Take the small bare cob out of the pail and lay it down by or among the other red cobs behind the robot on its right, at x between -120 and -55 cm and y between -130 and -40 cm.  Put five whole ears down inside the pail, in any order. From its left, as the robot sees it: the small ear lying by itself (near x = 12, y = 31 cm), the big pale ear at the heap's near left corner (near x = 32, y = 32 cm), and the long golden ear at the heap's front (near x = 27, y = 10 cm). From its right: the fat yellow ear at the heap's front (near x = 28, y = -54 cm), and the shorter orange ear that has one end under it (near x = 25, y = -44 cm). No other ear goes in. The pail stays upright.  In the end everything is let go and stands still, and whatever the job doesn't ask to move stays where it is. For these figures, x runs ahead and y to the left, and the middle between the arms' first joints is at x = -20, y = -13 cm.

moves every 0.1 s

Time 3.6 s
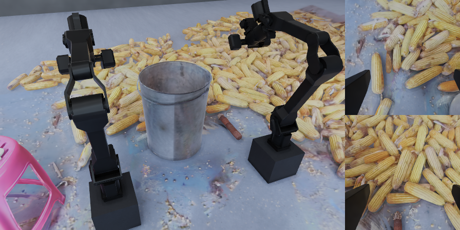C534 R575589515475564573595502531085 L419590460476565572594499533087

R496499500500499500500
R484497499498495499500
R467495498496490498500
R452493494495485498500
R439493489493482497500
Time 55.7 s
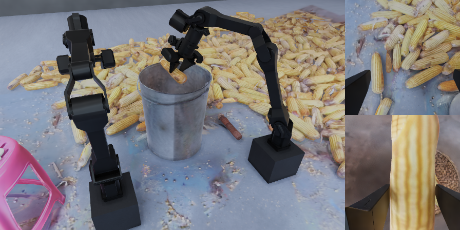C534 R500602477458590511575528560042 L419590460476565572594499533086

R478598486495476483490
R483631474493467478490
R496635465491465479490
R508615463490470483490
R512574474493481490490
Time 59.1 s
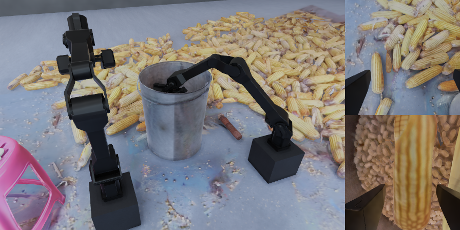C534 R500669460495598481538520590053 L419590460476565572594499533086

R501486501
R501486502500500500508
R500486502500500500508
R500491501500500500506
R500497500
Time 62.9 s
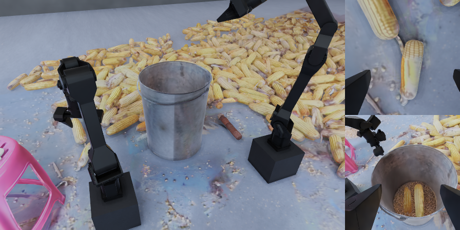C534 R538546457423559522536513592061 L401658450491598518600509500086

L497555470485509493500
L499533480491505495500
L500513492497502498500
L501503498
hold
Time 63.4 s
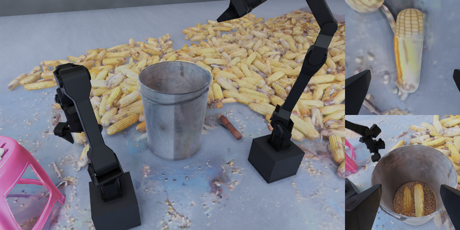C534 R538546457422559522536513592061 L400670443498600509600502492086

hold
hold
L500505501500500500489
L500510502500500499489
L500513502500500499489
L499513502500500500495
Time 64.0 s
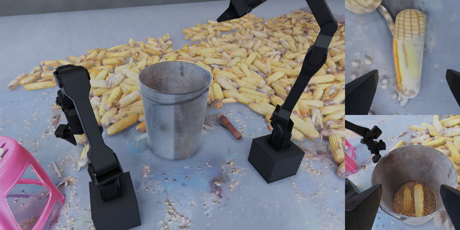C534 R538546457422559522536513592061 L400674444499600509600502492066

L499512502500500500490
L500513501
L500513501
L500513501
L500513501
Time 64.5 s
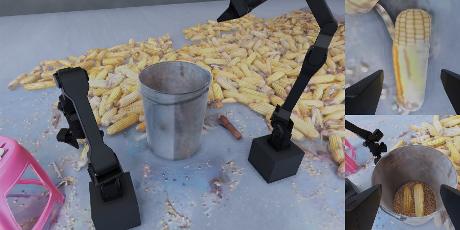C534 R538546457422559522536513592061 L400680445499600509600502492060

L501513501
L500513500
L500513501
L500511501
L500509500
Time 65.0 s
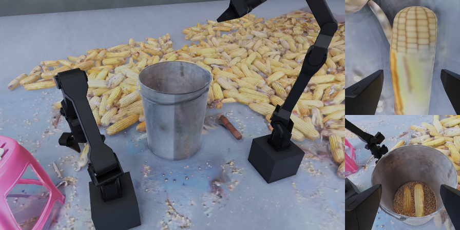C534 R538546457422559522536513592061 L400686445499600509600502492060

L500506500
L501505500
L500503499499499499460
L500501499500499500460
L500501499500500500460
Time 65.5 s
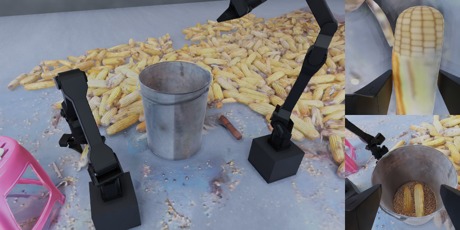C534 R538546457422559522536513592061 L400687445499600509600502492040

L501501500500500500461
L500501500500500500461
L500500499500500500461
L500495500
L501490499
L500486499
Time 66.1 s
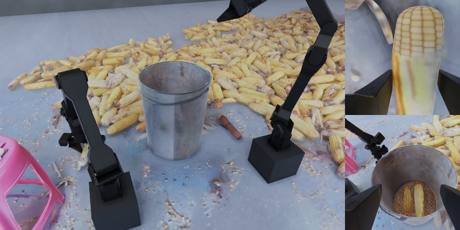C534 R538546457422559522536513592061 L401685445499600509600501492040

L499485500
L499485501
L499486500
L499485500
L500485500
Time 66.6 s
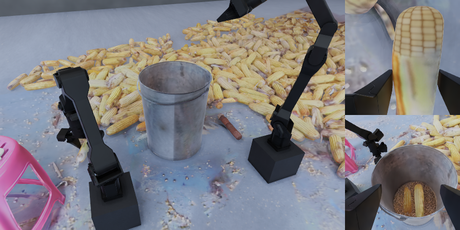C534 R538546457422559522536513592061 L401679445499600509600501493040

L500491500
L500497501
hold
hold
L501489511502502501490
L509462541510507505490
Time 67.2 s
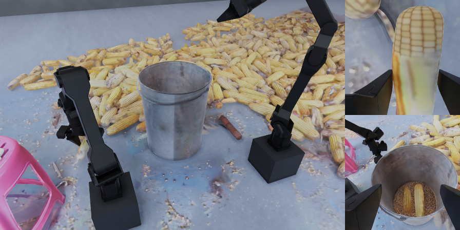C534 R538546457422559522536513592061 L401674448498599511599503490040

L525422574520513509490
L551385589528519510490
L539419555519513506490
L553406543521513504490
L578377536527517502490
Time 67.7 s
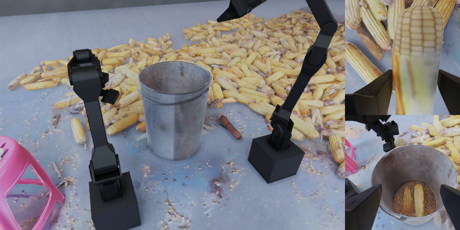C534 R538546457422559522536513592061 L416638477492591540594520473040

L563400526522514502490
L559412505520513499490
L558417492518512499490
L554419490518512499490
L521465493508505499490
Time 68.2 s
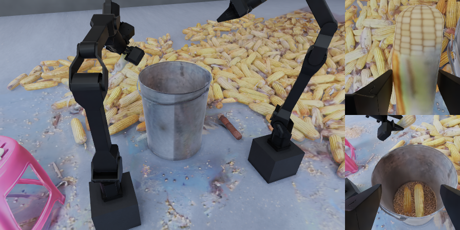C534 R538546457422559522536513592061 L451586485507567574585534460040

L502496498
hold
hold
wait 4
L511498502499502500490
L539496506497507499490
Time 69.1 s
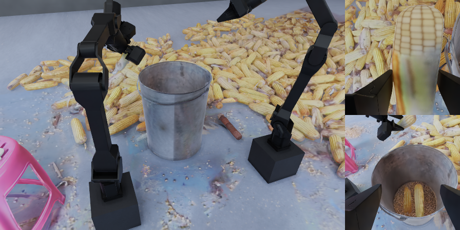C534 R538546457422559522536513592061 L454585485509568573584534458040

L571494506495513498490
L590496501493516498490
L585498495493515500490
L559499493496510500490
L524500496498504500490
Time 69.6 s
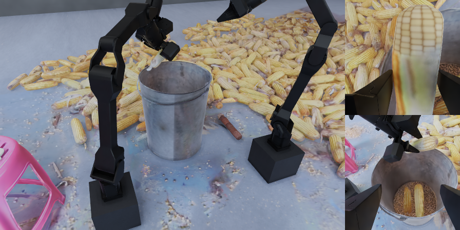C534 R538546457422559522536513592061 L490584485525574563573528438040

L504501500
hold
hold
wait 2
L507516501496499499490
L522559504484497499490
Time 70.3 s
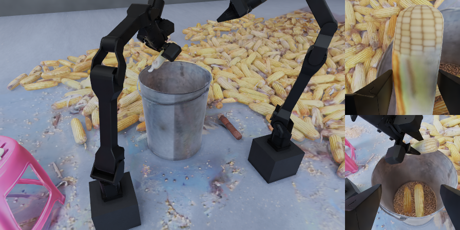C534 R538546457422559522536513592061 L492589486525576560574525437040

L538611499470494499490
L545646484461490502490
L538650466460487505490
L525626456467488508490
L512580464479492507490
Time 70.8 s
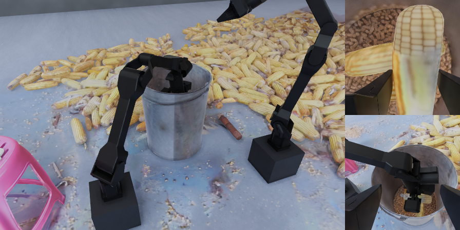C534 R538546457423559522536513592061 L508652472512599510585495447040

L504532484491497503490
L500506498
L499499502
hold
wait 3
L500504500
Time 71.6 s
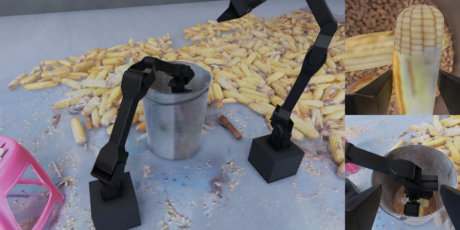C534 R538546457423559522536513592061 L508657470511599506586494449040

L501508500
L501510500
L500510500
L501510500
L501510500
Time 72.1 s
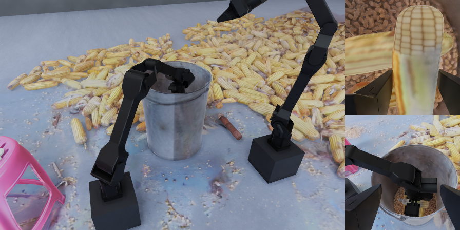C534 R538546457423559522536513592061 L508661470511599506586494449040

L501510499
L501508501
L500506501
L500505500
L501502500501500500514
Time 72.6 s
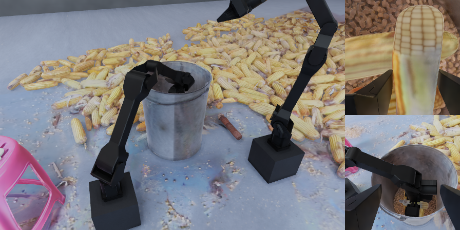C534 R538546457423559522536513592061 L509665470511599506586494449040

L500501500500499500514
L500500500500500500513
hold
hold
hold
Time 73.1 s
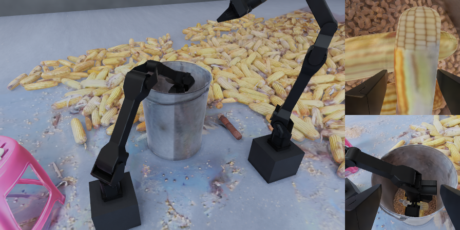C534 R538546457423559522536513592061 L509665470511599507586494449051

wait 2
L500493499
L500488499
L499485500
L498486500
L498486499
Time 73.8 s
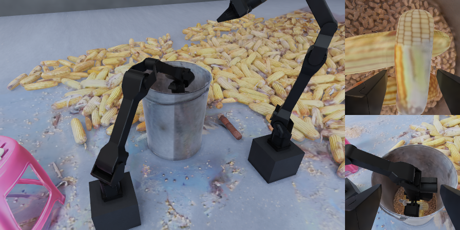C534 R538546457423559522536513592061 L509659470511599507586494449051

L500485499
L499486499500500500509
L499486500500500500509
L500492500
L500497500
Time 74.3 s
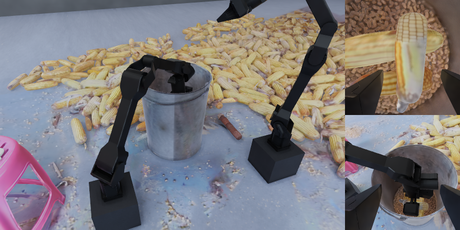C534 R538546457423559522536513592061 L508653470511599507586494449060

hold
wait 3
L499484510505500498500
L493441532517502494500
L481389553532503490500
L467355553541503490500
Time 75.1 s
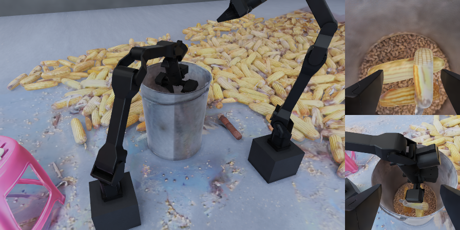C534 R538546457422559522536513592061 L504624484520592534584502446060

L459359534539502494500
L468401515527501497500
L486458503512500499500
L497493500
hold
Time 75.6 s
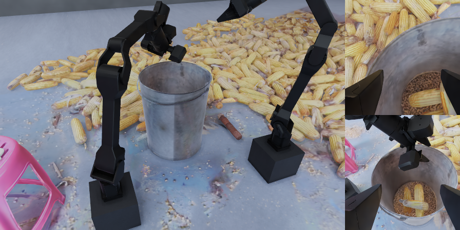C534 R538546457422559522536513592061 L494592491524576561583516447060

hold
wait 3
L489500508501499502500
L460501527504495506500
L423504547507490511500
L393508554508486515500
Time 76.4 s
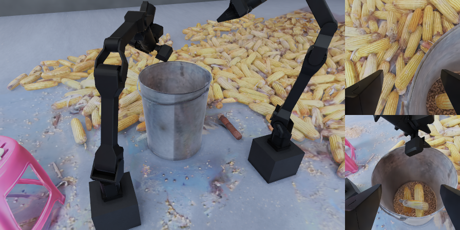C534 R538546457422559522536513592061 L473593503511574567586527456060

L381507547507484516500
L393506532505487515500
L427503517503491511500
L470501506501497505500
L495501501
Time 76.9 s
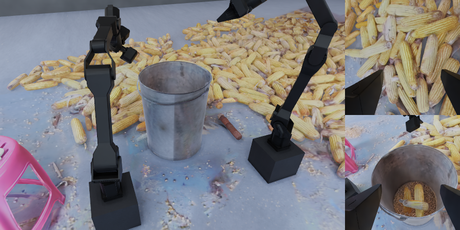C534 R538546457422559522536513592061 L435596513487570571585545472060

hold
hold
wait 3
L497518501496501501500
L490565501483505503500
L483620493467511503500
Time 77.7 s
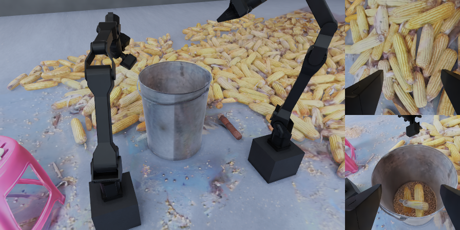C534 R538546457422559522536513592061 L433612513489579560582541461060

L481653475458516501500
L483652456457517497500
L488624449464515494500
L495577460476510494500
L499531482490504497500
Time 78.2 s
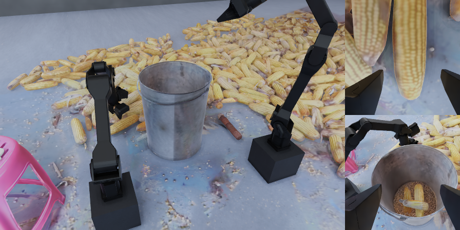C534 R538546457422559522536513592061 L427669493505600508571502429060

L500505496
L501500501
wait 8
L503504500503500503500
L505508501506499506500
L506512502506499506506
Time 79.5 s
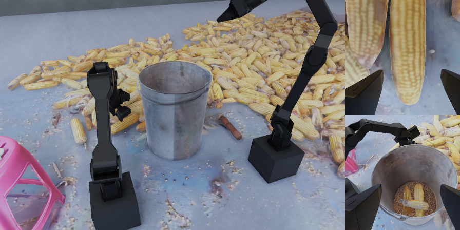C534 R538546457422559522536513592061 L429672493500599512571508430061

L505512503506499506506
L504512503506500505505
L504512502505500505500
L502513502503500503500
L502512503
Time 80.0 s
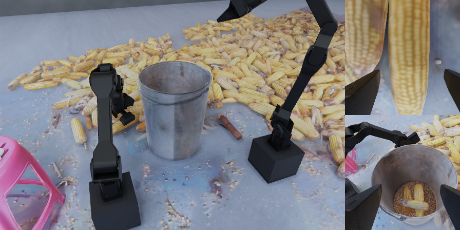C534 R538546457422559522536513592061 L431678494493598520570519431066

L500513502
L499513502
L499513503
L499513503
L499511502
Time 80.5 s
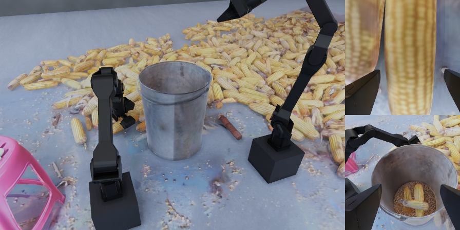C534 R538546457422559522536513592061 L430684495493598520570519431066

L499508502
L500505503
L500505501
L500502501500500501460
L500502500500500501460
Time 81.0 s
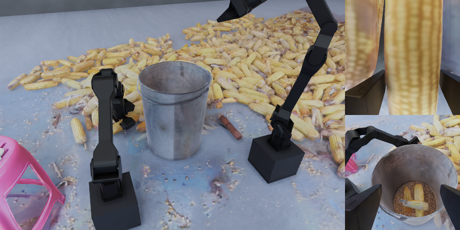C534 R538546457422559522536513592061 L430686496492598520570520431050

L500500501501500500460
L501501499500500499460
L501501499500500500460
L501501499499500500460
L502496498
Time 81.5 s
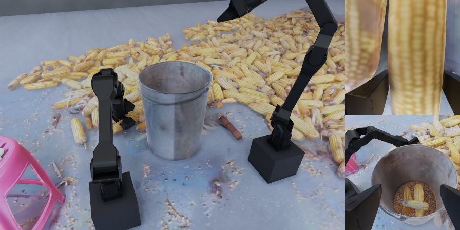C534 R538546457422559522536513592061 L429686496491598520570520432047

L503490497
L503487496
L502485498
L501485498
L500485497
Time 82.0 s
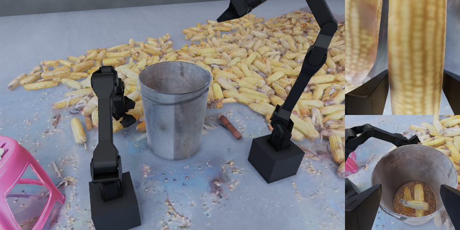C534 R538546457422559522536513592061 L431681494492598519570519431047

L501485498
L501484499
L500490500
L500495500
hold
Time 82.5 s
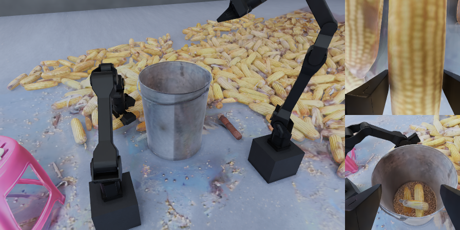C534 R538546457422559522536513592061 L432677493492598519570519431047

L498498501
L499498502
L499497502
L499497502
L499498501
hold
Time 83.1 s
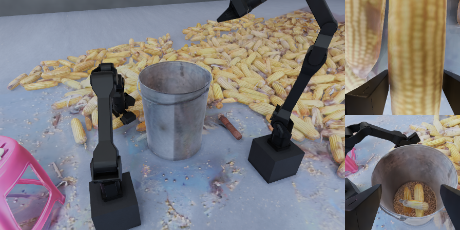C534 R538546457423559522536513592061 L432676493492598519570519431047

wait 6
L499484506503500501490
L497444518510499504490
L493392528518498508490
L491353523524496510490
L493344505525495510490
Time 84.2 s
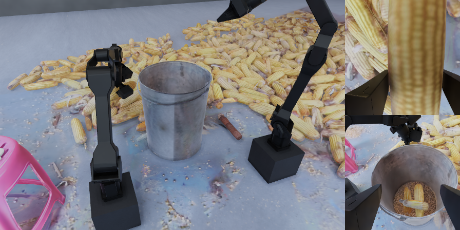C534 R538546457422559522536513592061 L429632503480588542569543441047

L495364488522495508490
L497411485514497505490
L499464492506499502490
L499494498
L499502500
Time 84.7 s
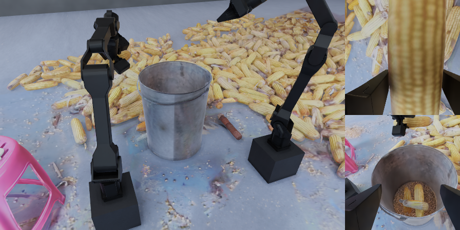C534 R538546457422559522536513592061 L428602499473579556567557452047

hold
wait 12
L511497497500501499490
L538489491502504495490
L572478479504508490490
L595471463504512486490
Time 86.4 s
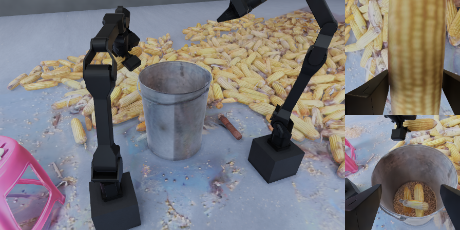C534 R538546457423559522536513592061 L447595495484578560568553450047

L604470448503515483490
L597471437501515482490
L581475433499514484490
L558482441498511487490
L534490461499506492490
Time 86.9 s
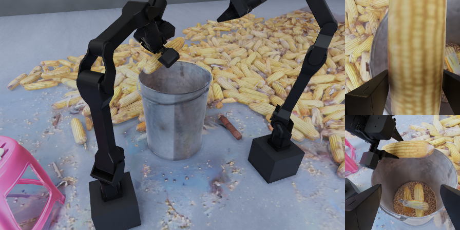C534 R538546457423559522536513592061 L489582467518577562567536435047

L513497484499502497490
L502500497
hold
hold
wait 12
L504515507497498500490
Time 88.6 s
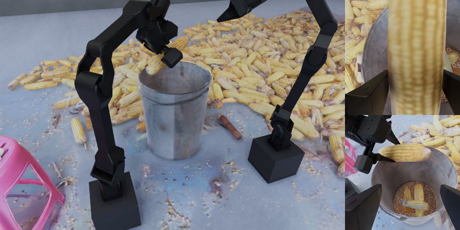C534 R538546457423559522536513592061 L491582465519577561567535435047

L511556522489492500490
L517607533481484501490
L514646528475478502490
L505655509475477504490
L495634492480479505490
